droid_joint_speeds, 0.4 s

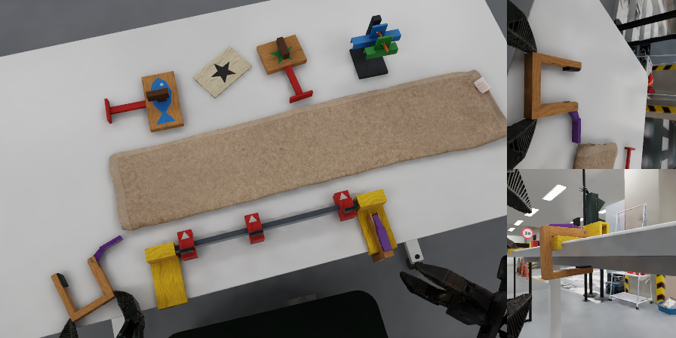R joints -4 -56 76 -68 -127 1 75, 228 -244 -17, 68 73 0, -1 2 -100, 95. L joints 36 45 -28 -115 39 -16 53, 288 316 4, 81 30 -50, 35 -94 0, 81. Camera 170 50 856, 33 -8 -94, -23 -97 0

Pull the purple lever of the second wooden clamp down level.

[0.06, -0.44, -0.01, -0.90, 0.39, -0.58, -0.32, 0.64, 0.47, 0.35, 0.15, -0.47, 0.13, -0.29, 0.01, 0.58]
